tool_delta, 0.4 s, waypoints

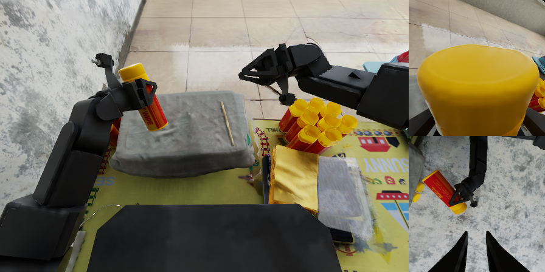R 100 313 356, -95 -1 -32, 15 -90 -40, 23. L -169 382 375, 38 42 82, 89 -41 -20, 63. Base. Camera 775, 0 87 49, 100 0 0

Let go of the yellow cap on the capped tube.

R500500500500500500499 L500391444542531514490 B500500500
